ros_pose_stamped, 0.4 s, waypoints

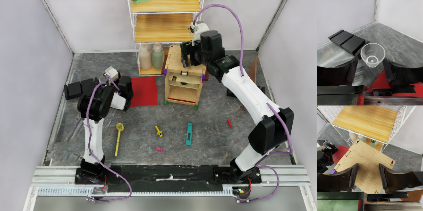R 440 -103 289, 82 34 -45, 38 -92 0, 70. L 472 318 43, 64 76 -11, 76 -65 -1, 78. Camera -189 12 955, 50 2 -87, 0 -100 -3
right_pose: {position: {x: 0.4398, y: -0.1026, z: 0.2886}, orientation: {x: -0.835, y: -0.167, z: -0.514, w: 0.101}}
right_gripper: {position: 0.0695}
left_pose: {position: {x: 0.4723, y: 0.3185, z: 0.0433}, orientation: {x: -0.679, y: -0.311, z: -0.602, w: 0.284}}
left_gripper: {position: 0.0782}

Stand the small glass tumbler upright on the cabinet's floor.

right_pose: {position: {x: 0.4373, y: -0.1027, z: 0.2771}, orientation: {x: -0.846, y: -0.173, z: -0.494, w: 0.101}}
right_gripper: {position: 0.0705}
left_pose: {position: {x: 0.4836, y: 0.3197, z: 0.0445}, orientation: {x: -0.681, y: -0.299, z: -0.612, w: 0.269}}
left_gripper: {position: 0.0794}
